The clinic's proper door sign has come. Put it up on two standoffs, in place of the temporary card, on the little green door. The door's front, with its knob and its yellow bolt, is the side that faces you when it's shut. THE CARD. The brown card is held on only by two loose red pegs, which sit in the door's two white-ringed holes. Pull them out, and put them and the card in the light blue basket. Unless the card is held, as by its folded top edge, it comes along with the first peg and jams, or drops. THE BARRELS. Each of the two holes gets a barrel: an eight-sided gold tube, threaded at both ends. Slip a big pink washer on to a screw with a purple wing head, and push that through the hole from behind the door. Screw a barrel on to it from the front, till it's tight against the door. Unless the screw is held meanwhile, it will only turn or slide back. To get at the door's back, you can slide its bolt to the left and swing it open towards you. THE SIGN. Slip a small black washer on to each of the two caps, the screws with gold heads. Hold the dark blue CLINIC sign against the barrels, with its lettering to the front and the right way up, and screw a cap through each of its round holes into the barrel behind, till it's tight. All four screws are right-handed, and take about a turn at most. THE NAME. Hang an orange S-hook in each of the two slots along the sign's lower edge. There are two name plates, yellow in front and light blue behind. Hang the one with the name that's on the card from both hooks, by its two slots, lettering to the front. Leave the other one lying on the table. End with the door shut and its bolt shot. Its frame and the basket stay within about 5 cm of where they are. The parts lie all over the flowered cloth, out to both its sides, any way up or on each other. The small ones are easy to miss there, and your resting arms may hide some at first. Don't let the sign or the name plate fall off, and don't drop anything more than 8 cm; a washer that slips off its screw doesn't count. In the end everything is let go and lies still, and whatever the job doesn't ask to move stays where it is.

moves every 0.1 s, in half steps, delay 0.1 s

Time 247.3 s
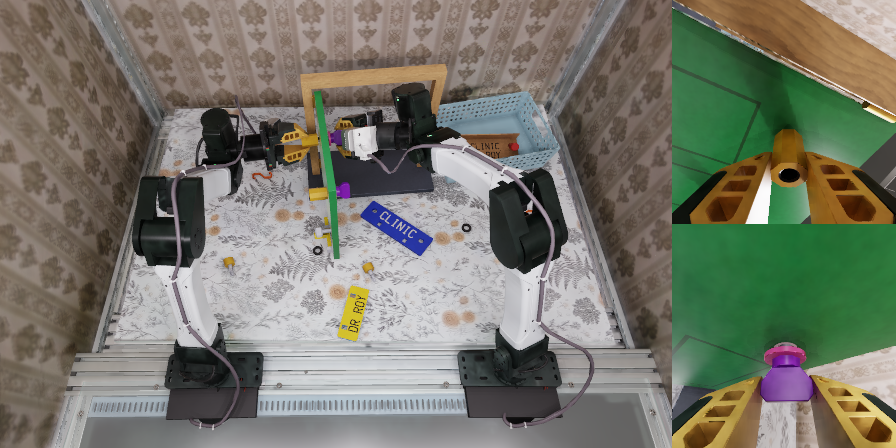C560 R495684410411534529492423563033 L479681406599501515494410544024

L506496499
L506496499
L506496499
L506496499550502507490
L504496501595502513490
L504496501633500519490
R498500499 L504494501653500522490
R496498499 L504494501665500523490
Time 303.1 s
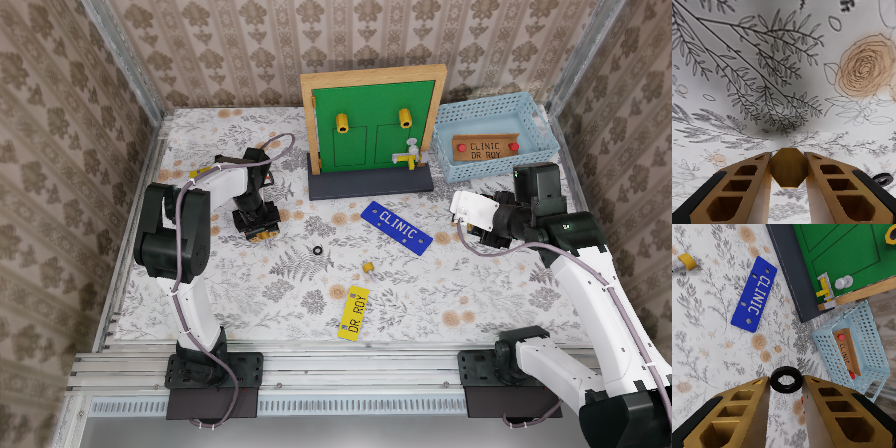C560 R562686360471576558527449581022 L451733375508600498595493531024

R467452501514492525490 L541446583560490497490
R466450499514490525490 L552434581563490492490
R463452500513490527490 L558426583566490489490
R466454499512490524490 L551426578561490488490
R465448497514490525490 L559416579562490484490
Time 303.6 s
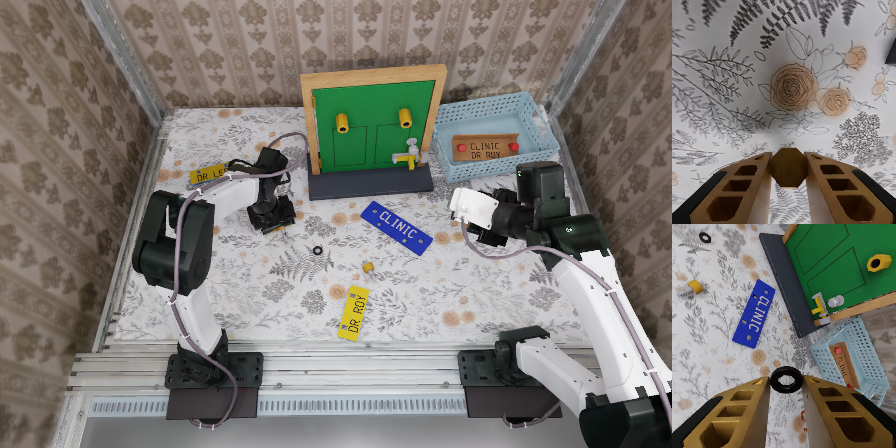C560 R558683361462571559529448580022 L461730381511598518594484530024

R465446497513490527490 L564408578564488481490
R468448496511490526490 L560410570562488481490
R466446495511488526490 L567398567562490477490
R465444494514488525490 L568390566564488471490
R466446492512488524490 L562390564561488471490
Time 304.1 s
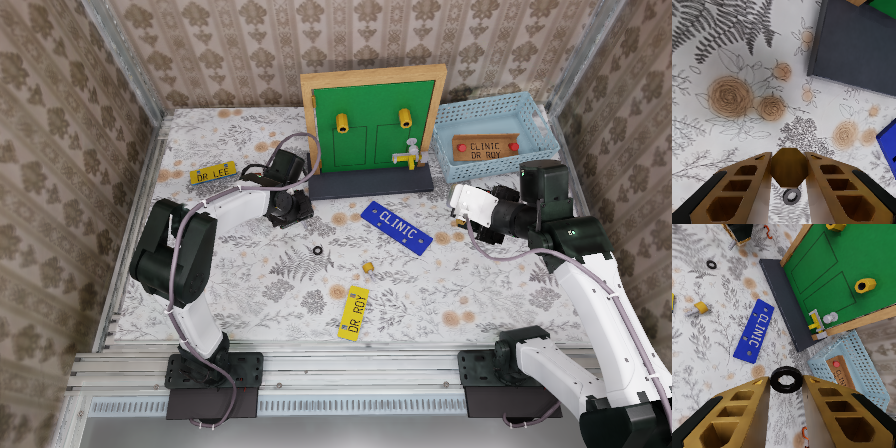C560 R554679360453565560531448580022 L473726385519591536591470527024

R467444491514488525490 L567382557561488468490
R467444488514486525490 L571372555563488465490
R468446489512486524490 L563374549561488465490
R468444489512486524490 L565364543559490461490
R468444486512486524490 L567356540559488457490
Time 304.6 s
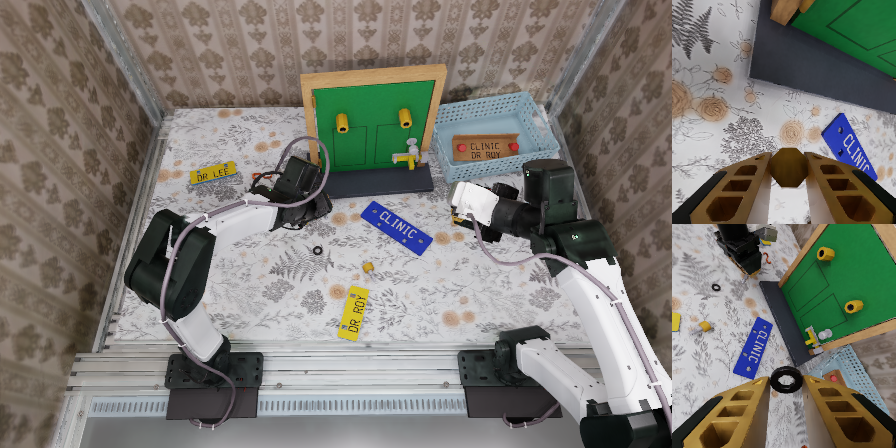C560 R551674360445558560532448579022 L485718386530581551586454522024

R470444487512486524490 L563360537557490457490
R470440483512484524490 L562354527556490455490
R469440482512484524490 L560346523554490451490
R475446484512486521490 L544358525549490457490
R476450485511488518490 L538362526548490459490
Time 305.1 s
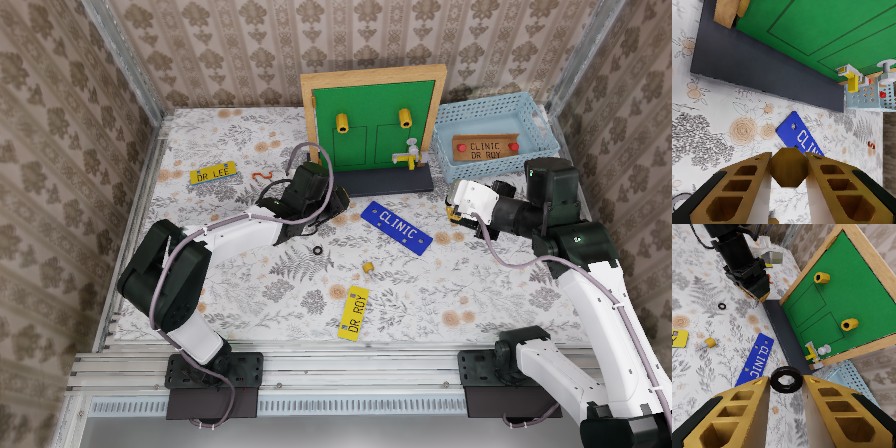C560 R548670358438551559532448579022 L496710385542567561577438515024

R476448482510486520490 L538356519548490456490
R473444480512484521490 L546346505548492449490
R476448482511486518490 L538352506545492453490
R479450482511486518490 L529352511543490455490
R478448479511486518490 L528346506544490451490
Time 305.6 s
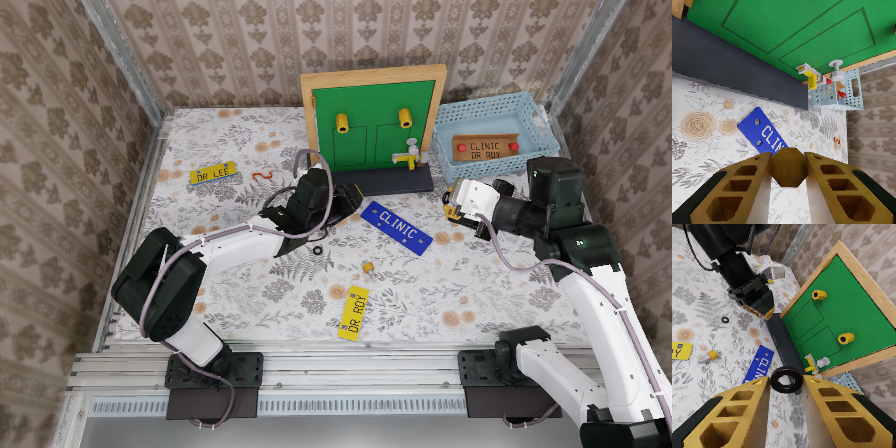C560 R545666357432546557531448579022 L504702383552555566567427508023

R475444476512484521490 L536340492545492443490
R477448478511486518490 L528350493541492451490
R480452480510486517490 L520350500540492453490
R478452476510484517490 L516342495539492447490
R476446472510480520490 L521332478540494440490
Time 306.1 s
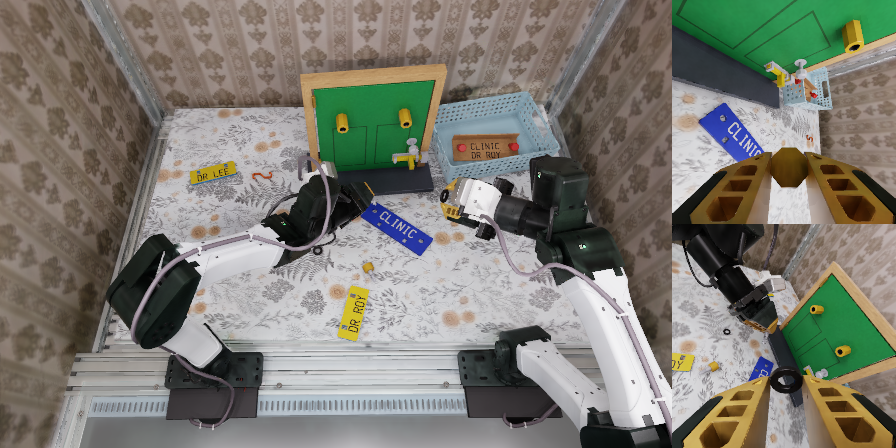C560 R543662356427540555531447579022 L510694379559542569556417502023

R479450474510484517490 L517344480538494446490
R481452476511486516490 L510348487537494447490
R480450473511484516490 L505342484535494443490
R482454474509486514490 L498356486533492449490
R480452470510482517490 L503340470533496442490
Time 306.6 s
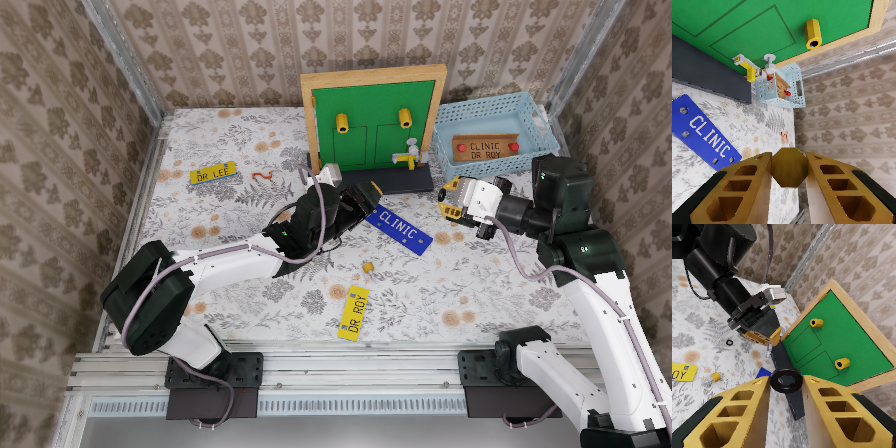C560 R541659354422534553530447579022 L515686374566529569543410497023

R482456474509484514490 L496352482531494448490
R482458474508484513490 L493356482530494450490
R480456470509482514490 L490348473530494443490
R477450463510480517490 L492336454529498434490
R481452466509482514490 L489344462528498439490
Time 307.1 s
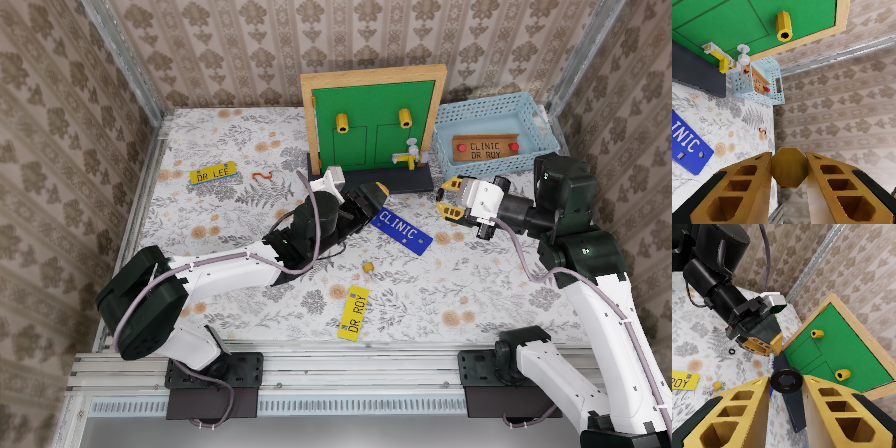C560 R539655352418530549528446579022 L519679369571517568530405493023

R484460471508484513490 L480354480527494448490
R486466475507486510490 L474366491526492452490
R481462471506484512490 L473360473525494446490
R479460467508482513490 L475350456525498439490
R481462468508484513490 L474356461525498444490
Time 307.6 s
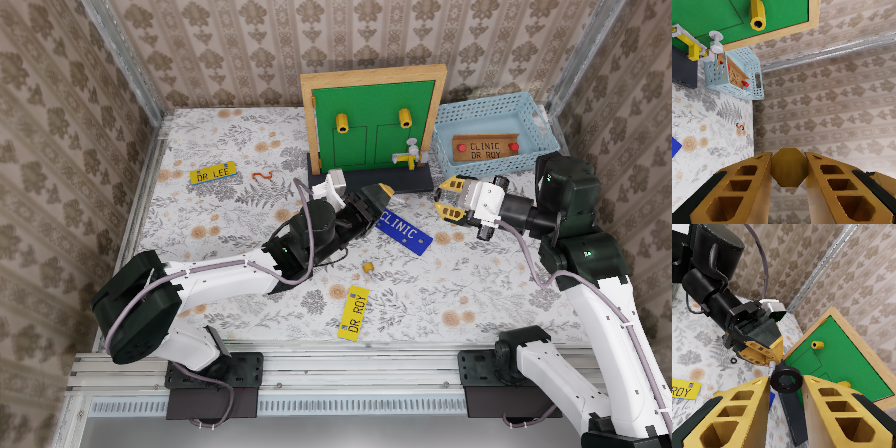C560 R538652350415525546527446580022 L521672364575506566517402490023

R483460470509484512490 L469352465523498442490
R485466474507486510490 L465366477523494450490
R480472477506486509490 L464368471521496448490
R476476482504488508490 L463370470521496448490
R476478485504490508490 L461372469521496448490
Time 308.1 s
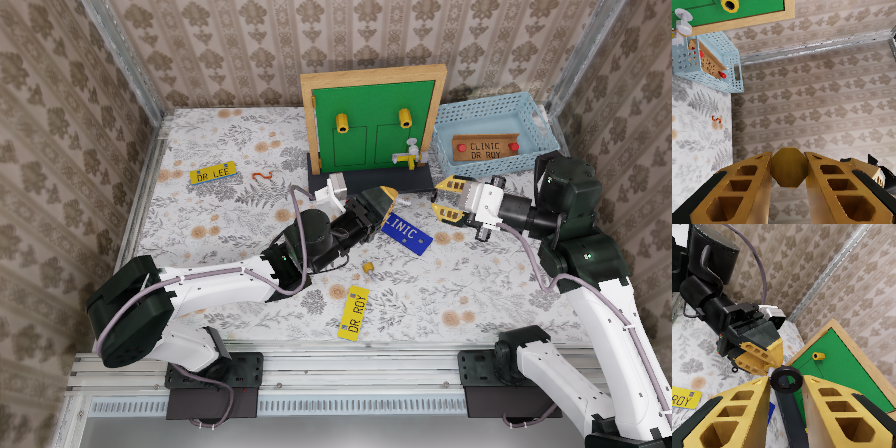C560 R535649348412521542524444579022 L522666359577496563505401488023

R480482493502494507490 L460374470520496450490
R486486499501498506490 L458376473519496452490
R486490502 L456378475519494452490
R489490502 L456380475517494453490
R488492503 L458384473517496453490
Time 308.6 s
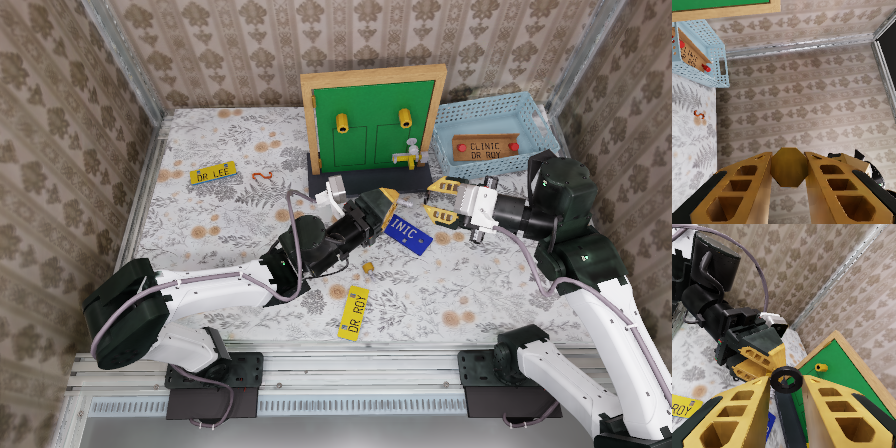C560 R532647346410519539522443579022 L522662356578489562496401487023

R489492504501500506490 L457386478518496456490
R492494504 L456392482518494459490
R495496504 L456396485517494460490
R495502504 L456398485517494463490
R495504504 L456400485517492463490
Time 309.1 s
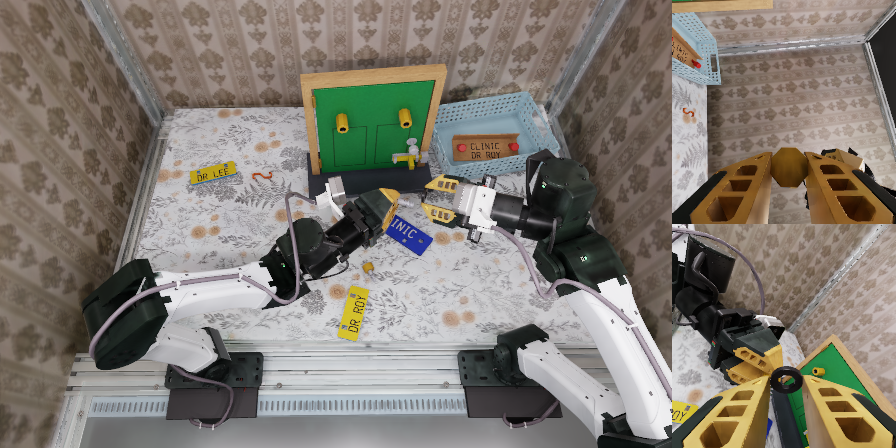C560 R531646346410517539523442578022 L522660355578486561492401487023

R496504502 L456400485517492463490
R496506502 L462408487516494465490
R498508503 L472426491513496472490
R499508502 L481452496509498482490
R499506502 L490472497507498488490
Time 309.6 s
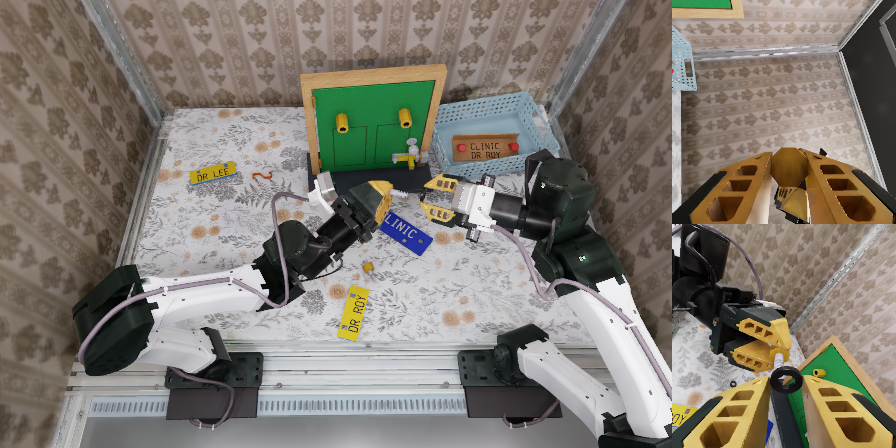C560 R530646346409516539524443578022 L518650353574473562481404481023

L494484498503500492490
L498492499
hold
hold
L503504500
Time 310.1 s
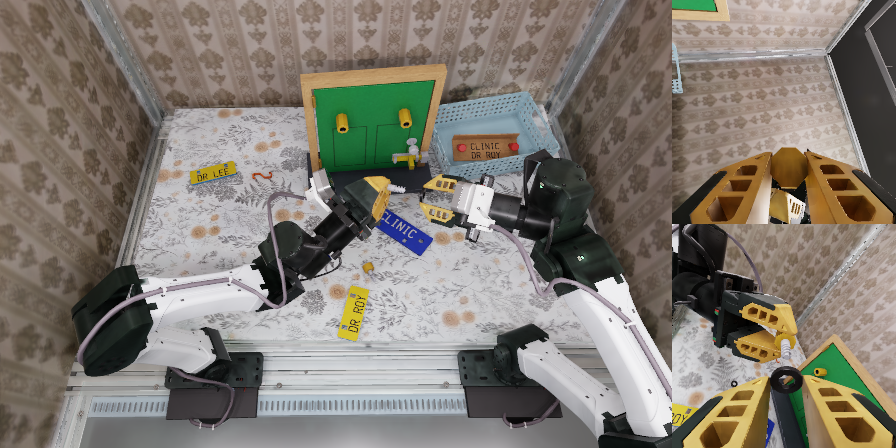C560 R530646346409516539524443579023 L517647353572468562476405479023

L503504500
L502504501
L502504501
L502504501
L502504501
L502504501
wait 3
L502504501
hold
R496500502
R490500503
R489500504
R490498507
R490498510
R490496510
R491496508
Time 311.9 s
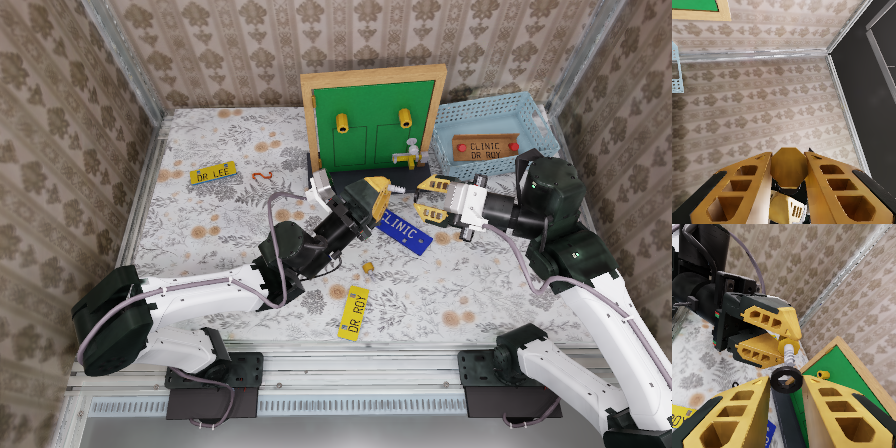C560 R528647347409517537522443579023 L517647353572469562476405480023

R495494506
R496494505
R498494503
R498494503
R496496502
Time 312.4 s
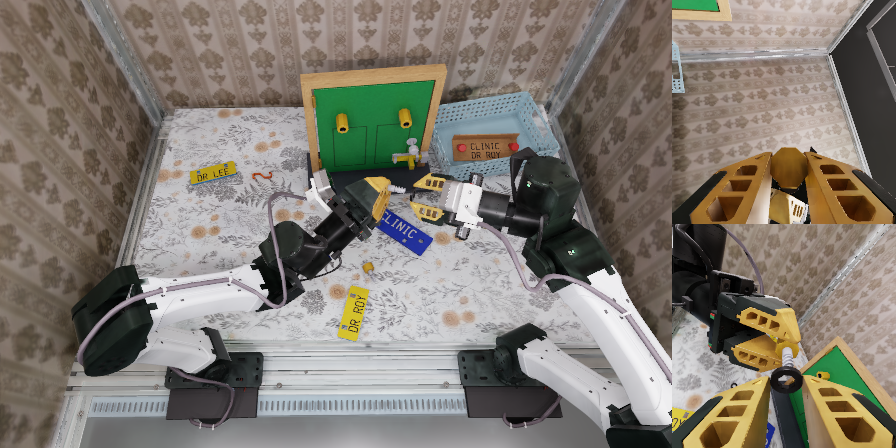C560 R526647347409517538522443579023 L517647353572469562477405480023

R496496502
R496496502
R498496503
R499496504
R500496503
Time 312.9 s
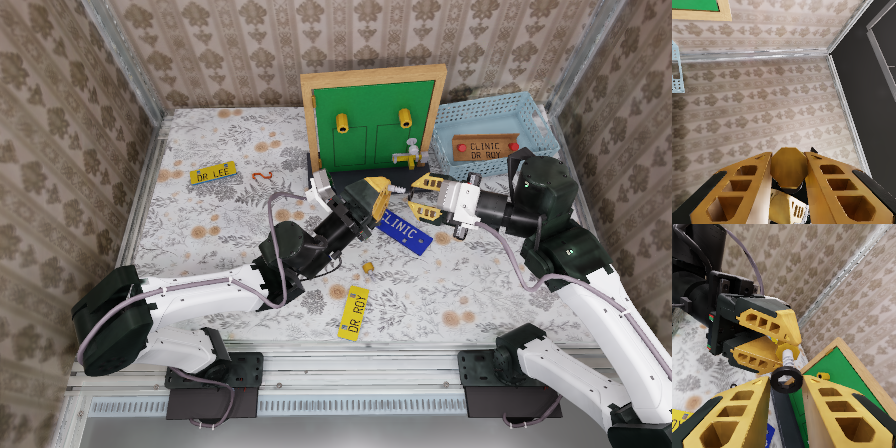C560 R526647348409517538522443579023 L517647353572469562477405480023

R500496503
R502496501
hold
hold
hold
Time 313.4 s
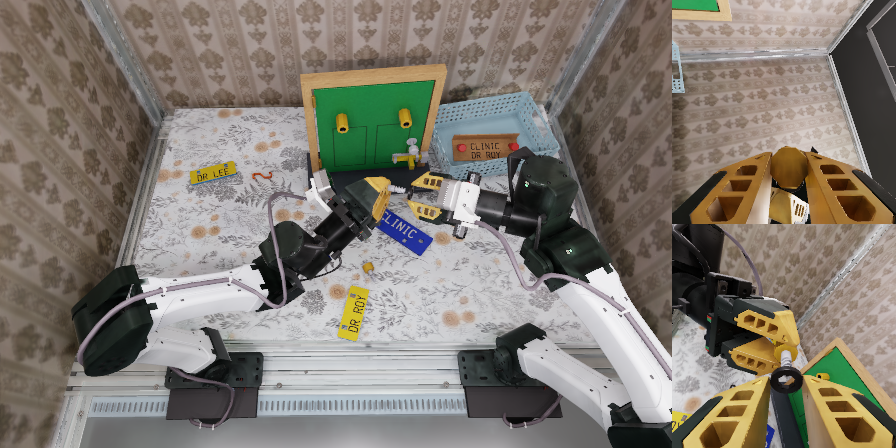C560 R526647348409516538523443579023 L517647353572469562477405480023

R500500503
R502502504
R501502506
R501504506
R501504506
R502502504
hold
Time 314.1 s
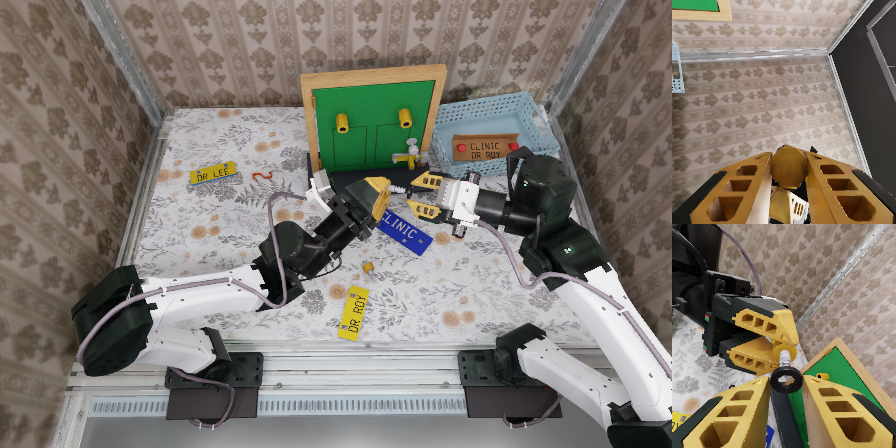C560 R525647348409516538523443579023 L517647353572469562477405480023

hold
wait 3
R497500498
R494500498
R494500498
R494502501
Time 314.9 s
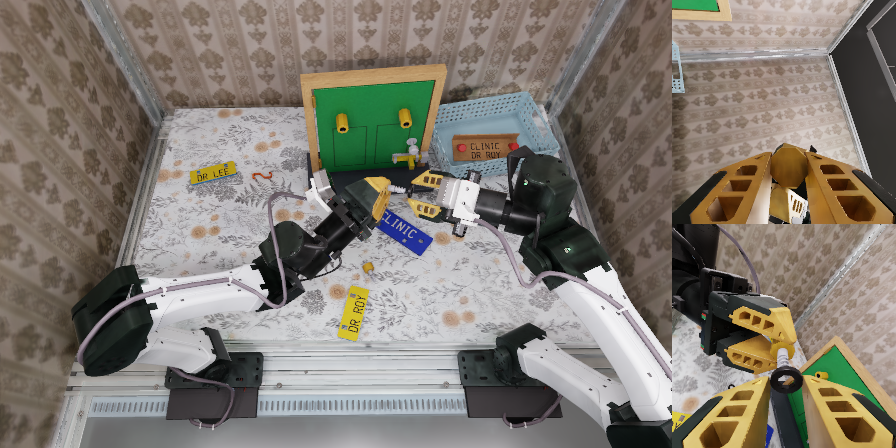C560 R526647349409516539524443579023 L517647353572469562477405480023

R493502500
R493502500
R493502500
R496502499
R496502499
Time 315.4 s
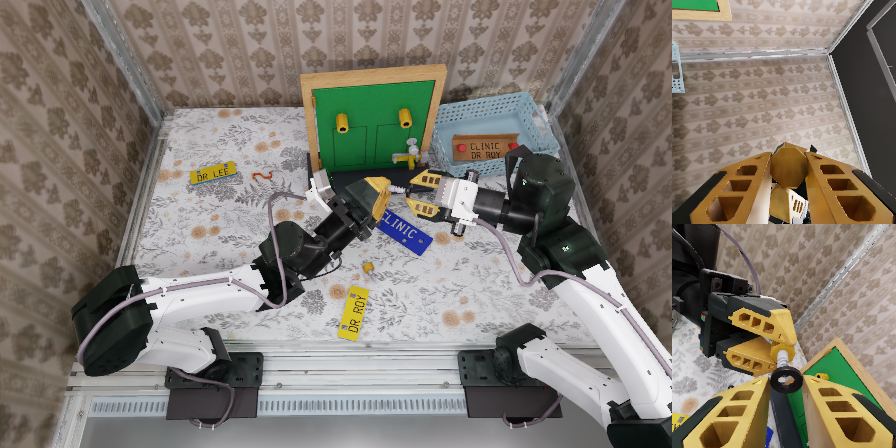C560 R525647349409516538523443579023 L517647353572469562477405480023

R496502499
R496502499
hold
hold
hold
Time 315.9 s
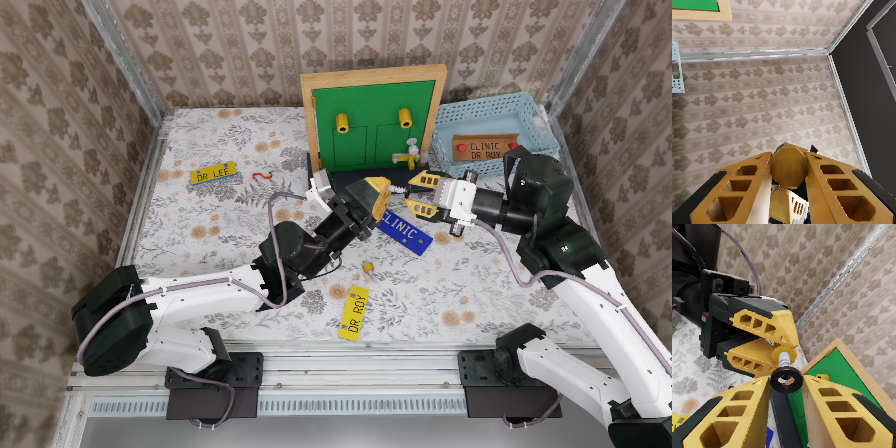C560 R525647349409516538523443579023 L517647353572469562477405480023

hold
R500502500
R500502497
hold
R500502497
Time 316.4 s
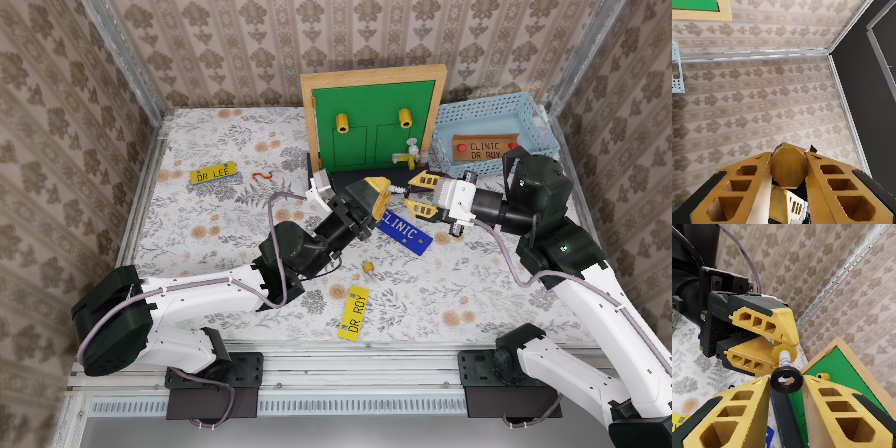C560 R525648349409517538523443579023 L517647353572469562477405480023

hold
hold
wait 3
R498498499
R497498500
R497498500
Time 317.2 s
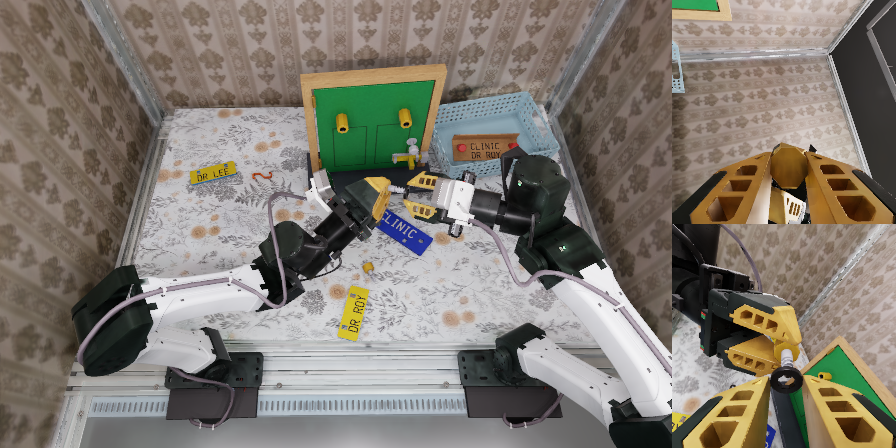C560 R524649349409517538523444580023 L517647353572469562477405480023

R496496502
R496498502
R499496502
R500496500
R500496500
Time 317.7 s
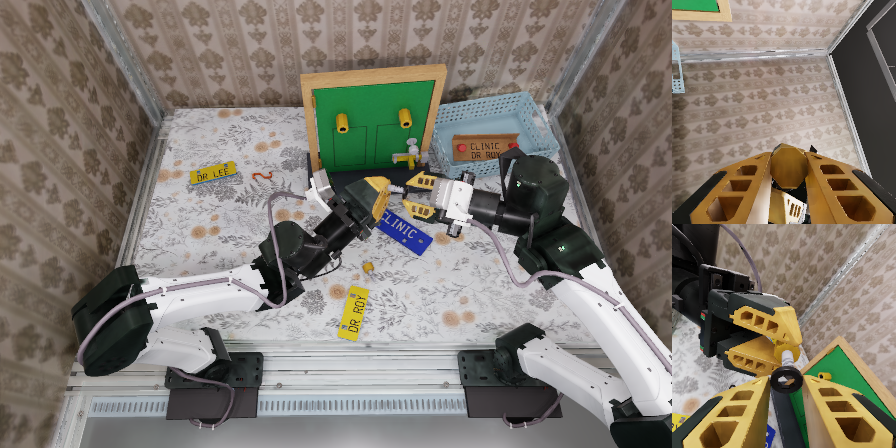C560 R524649349409517539523444579023 L517647353572469562477405480023

R500496500
R500496500
R500496500
R500496500
R500496500
R500496500
R500496500
R500496500
R500496500
R500496500
R500494500
R500496500
R500496500
R500494500
R500496500
R500496500
R501496498
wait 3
R498500499
R497502500
hold
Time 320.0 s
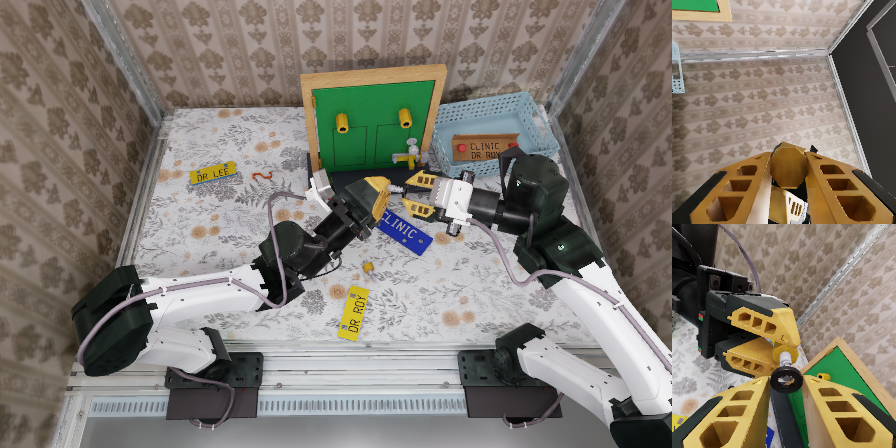C560 R524648349409517539523443579023 L517647353572469562477405480024

R496502502
R496500502
R494500501
R494500501
R496502502
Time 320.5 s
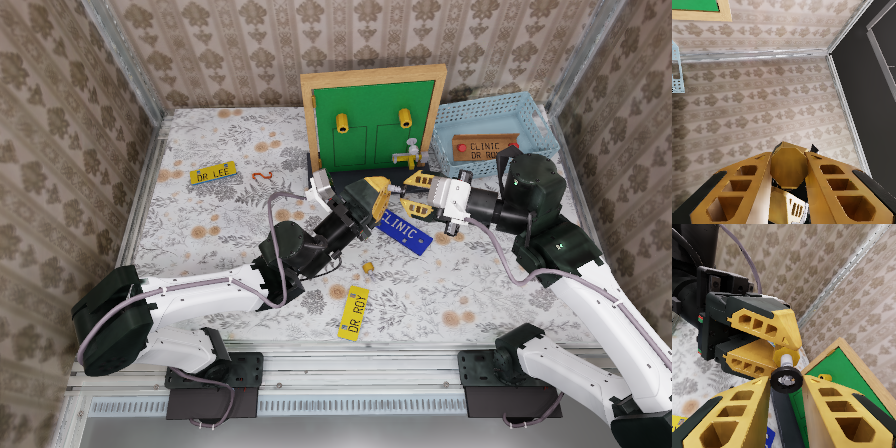C560 R523648350409517538523444579023 L517647353572469562477405480024

R496502502
R496502502
R496502502
hold
hold
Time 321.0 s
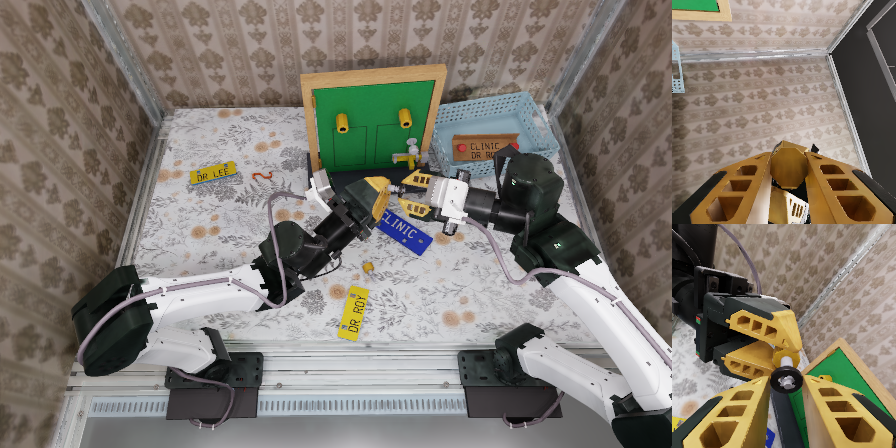C560 R522648350409517538523444579023 L517647353572469562477405480024

hold
R496502502
R490502503
R486502505
R485502506
R487502508
R488502506
R488502506
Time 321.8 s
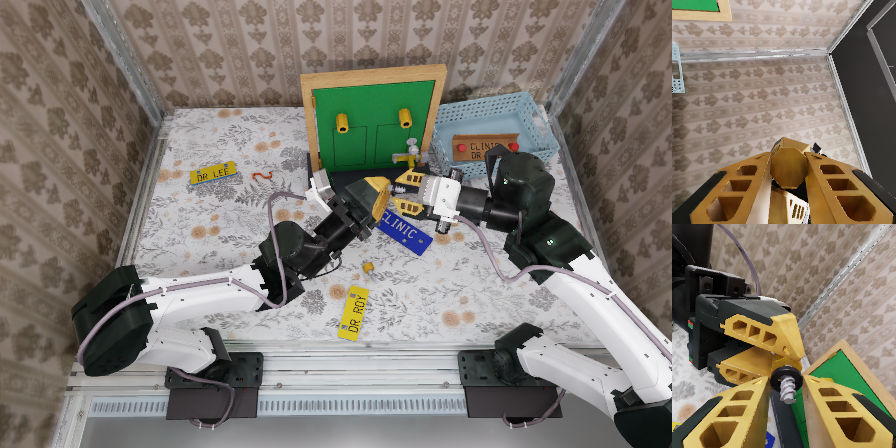C560 R519649351409517538522444579023 L517647353572469562477405480024

R488502506
R491500506
R496500505
hold
hold
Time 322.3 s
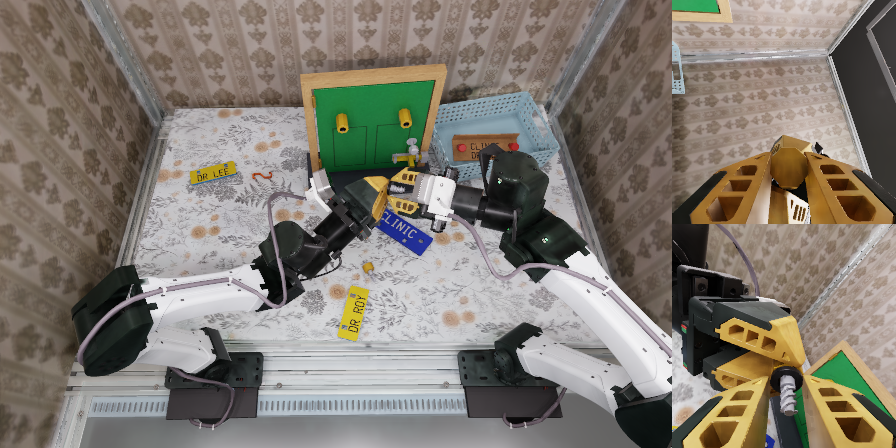C560 R518649351409517538523444579023 L517647353572469562477405480024

hold
R499502502500498500514
R499502502500498500507
R499500502500498500505
hold
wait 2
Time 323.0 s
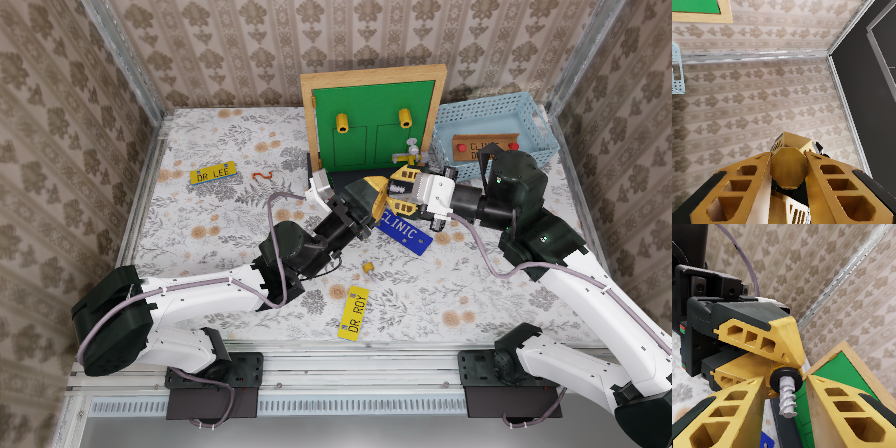C560 R518649352409517538522444579029 L517647353572469562477405480024

hold
R505500496
R510498493
R516498492
R517498490
R516498489
R513500490
R513500490
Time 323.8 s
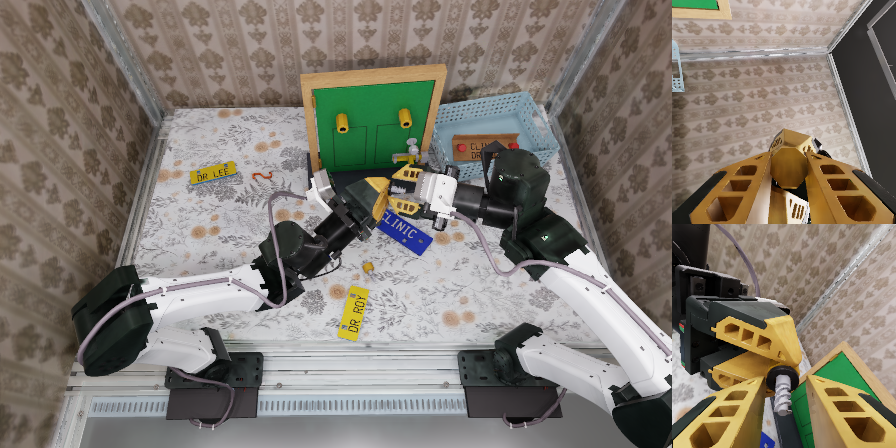C560 R518649352409517537522444580029 L517647353573469561477405480024

R512500491
R512500491
R510500490
R506500492
R502502494
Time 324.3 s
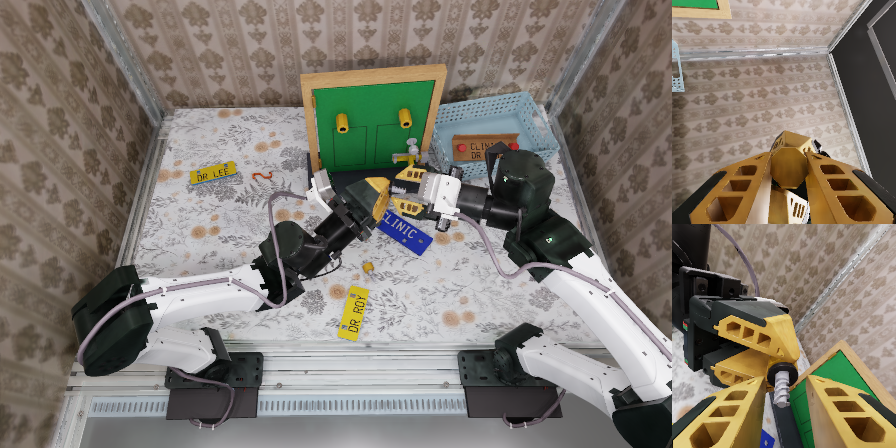C560 R520648351409517538523444580029 L517647353573469561477405480024

R498506499
R497508500
R497506500
R497504500
R497504500
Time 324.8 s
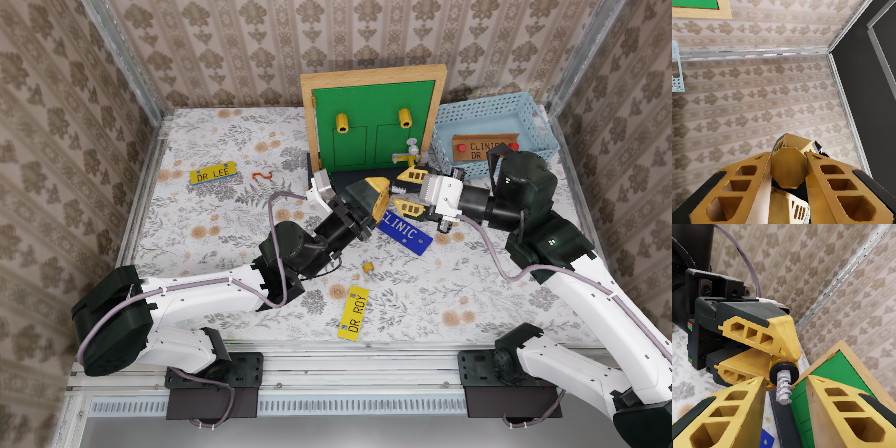C560 R520648351409517538522444579029 L517647353573469561477405480024

R497504500
R499504502
R499504502
R499504502
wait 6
R500502500500502500471
R500502500500502500471
R500502503500502500490
R500500503500502500491
R502500504500502500491
R502500504500502500491
hold
hold
hold
hold
L500500500500500500522
L500500500500500500522
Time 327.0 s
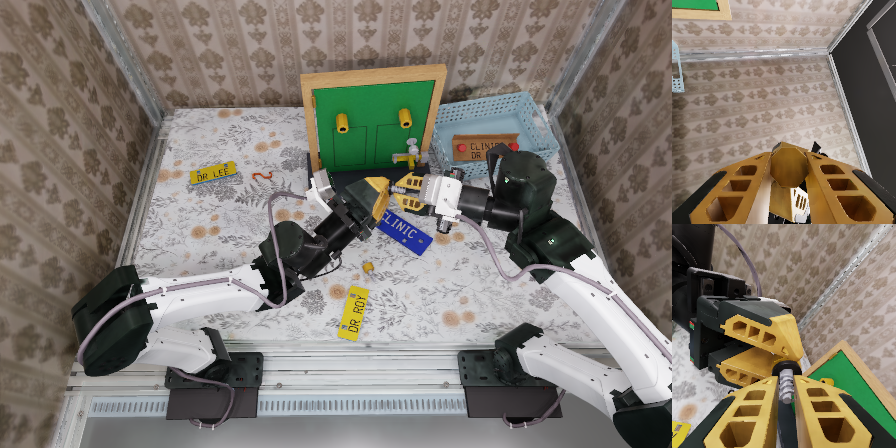C560 R520648351409517537522444580010 L517647353572469562477405480024

L500500500500500500519
hold
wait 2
L501500498505512504500
L501500498508524506500
L503500492511536508500
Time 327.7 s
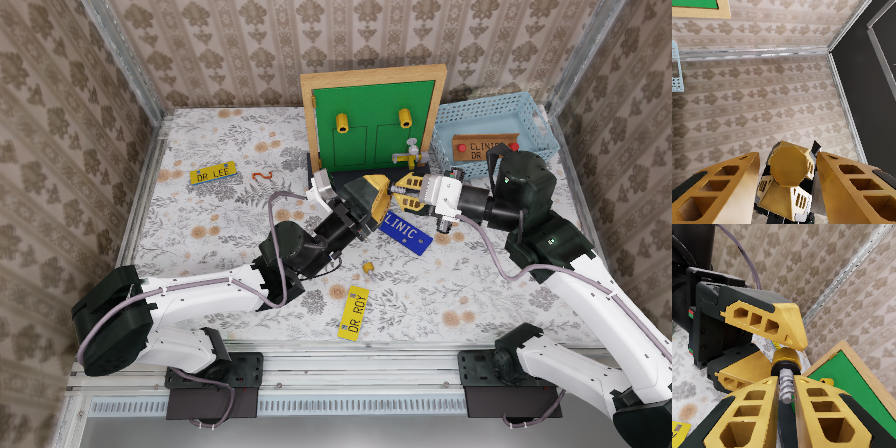C560 R520648351409517537522444580010 L517647353574469560477405479044

L504502491512544511500
L510502480512552511500
L514502475510554513500
L515502474510556513500
L516504475512556514500
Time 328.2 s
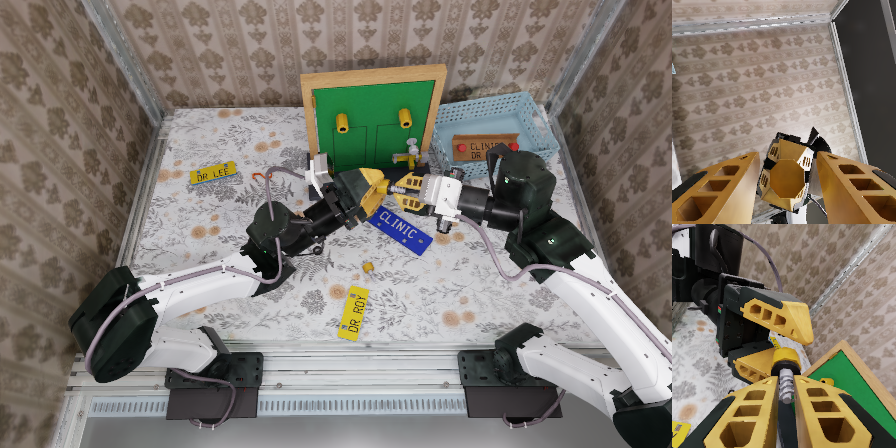C560 R520649351409517537522444580010 L516646355586469541476406477044

L515510476511556516500
L511510476511556516500
L507504473513556512500
L505500474513554512500
L504500475512554511500
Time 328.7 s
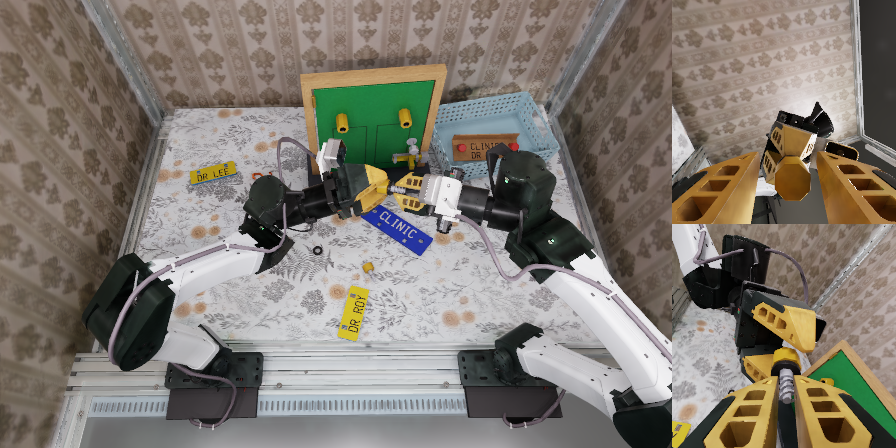C560 R520649351409517537522444580010 L517648354596474513477405479044

L501502476512552511500
L498504479512552511500
L496508482512550514500
L493508482512550514500
L492510484512550514500
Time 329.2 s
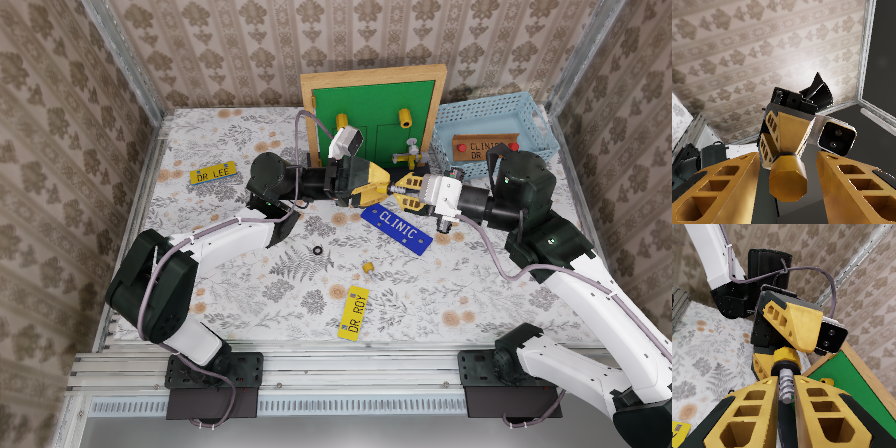C560 R520649351409517537522444580010 L518647353596479482476406478044

L494510485506536512500
L494512488503522510500
L492510491500512507500
L494506498498506506500
L496506505496502505500
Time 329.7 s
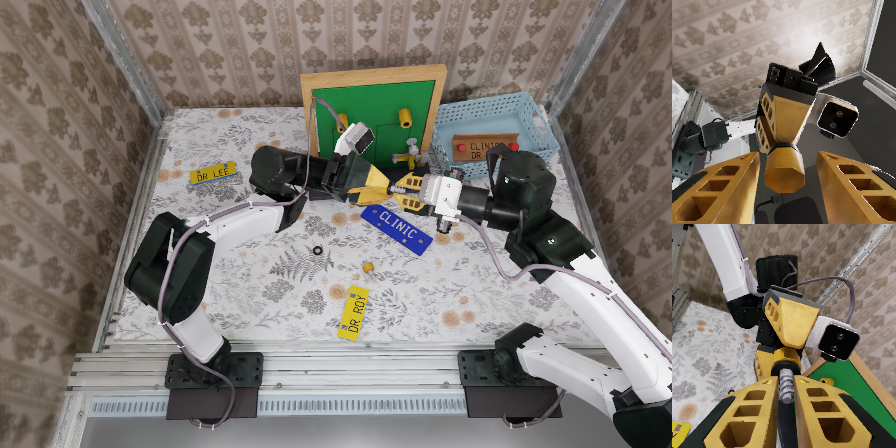C560 R520649351409517537522444580010 L517647350592484464475406477044

L497508510494500505500
L499506512495498504500
L500506510495498504500
L502506507
L504506505
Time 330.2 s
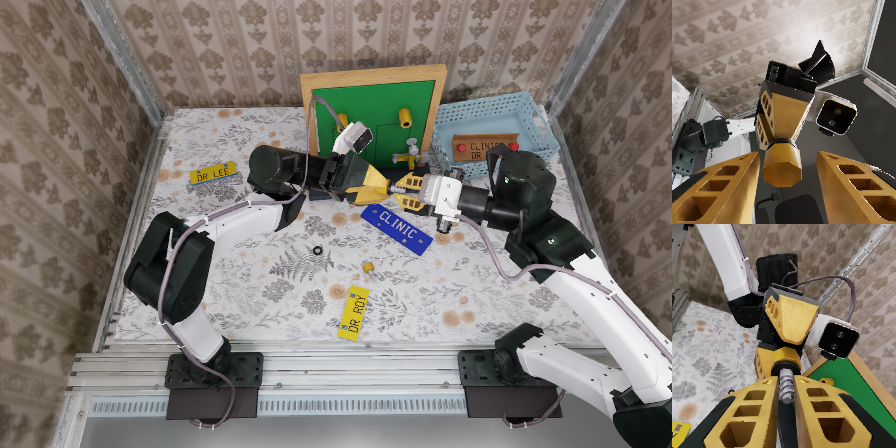C560 R520649351409517537522444580010 L517647350592485463475406477044

L504506505
L502506504
L502504504
hold
hold
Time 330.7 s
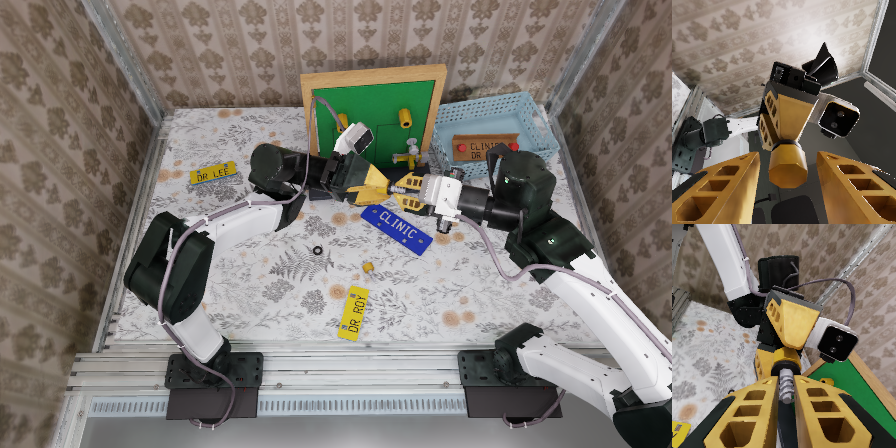C560 R520649351409517537522444580010 L517648351592486464477405479044

L498500503
L496500505
L495500504
L496498502
L497496498
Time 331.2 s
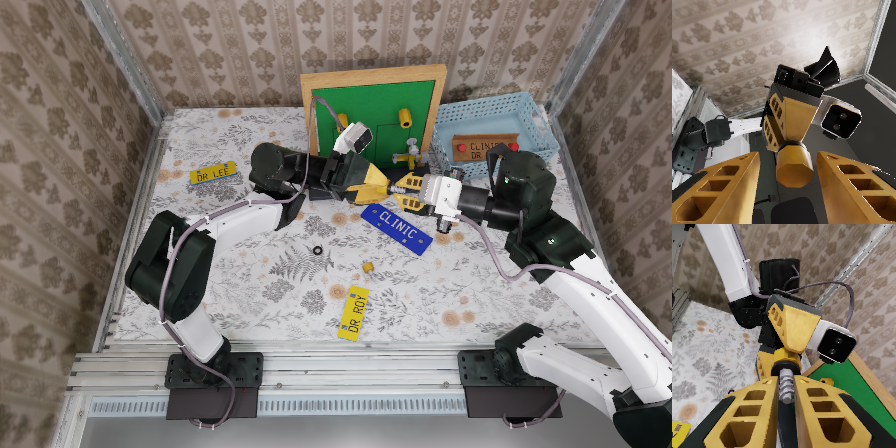C560 R520649351409517537522444580010 L517649352593486465478405480044

L496494495
L496494495
L496494495
L496494495
L498496496
L498496496
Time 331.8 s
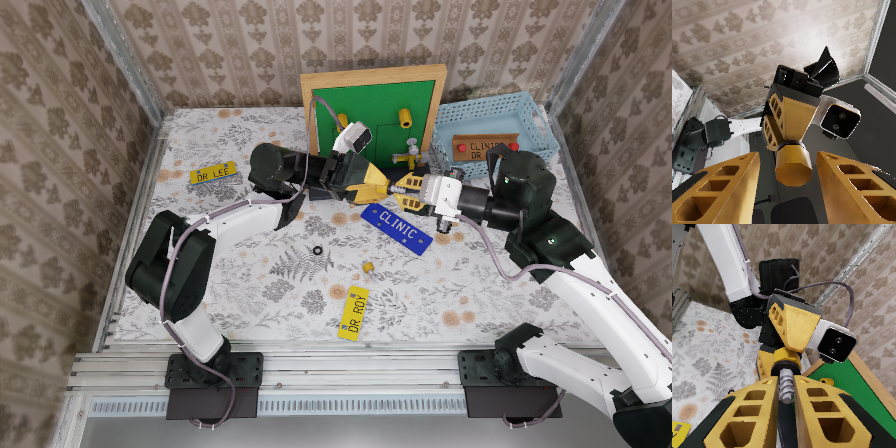C560 R520649351409517537522444580010 L517648352592486465477405479044

hold
hold
hold
hold
L500500500499500502460
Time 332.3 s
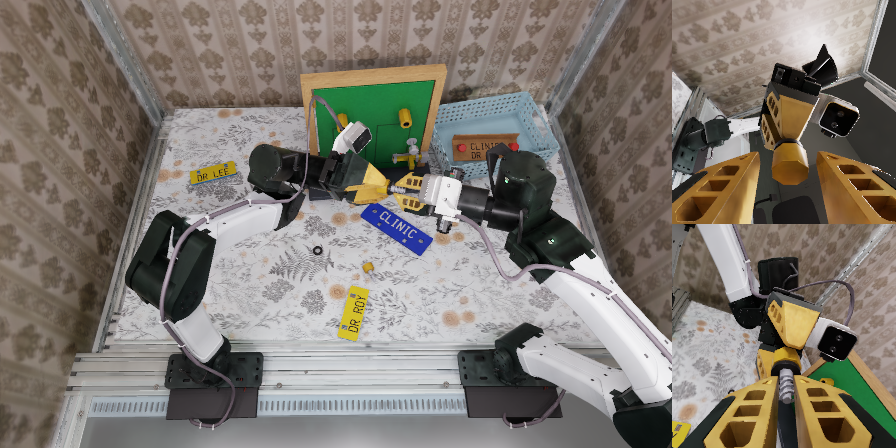C560 R520649351409517537522444580010 L516648351592486464477405479044

L500500500499500502460
L500500500499500502477
L500500500499500502478
L500500500499500502478
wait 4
R500500500500500500521
R498500499500500500521
